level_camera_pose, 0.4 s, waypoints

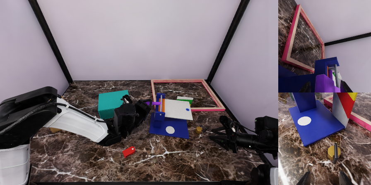R 346 520 302, -68 50 53, 63 3 77, 40. L 41 423 408, 55 12 83, 28 -96 -5, 42. Camera 581, -1 65 76, 100 1 0
R587630325432550553563503577040 L510606352555512583528404495042

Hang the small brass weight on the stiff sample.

R589630329436552556566500575040
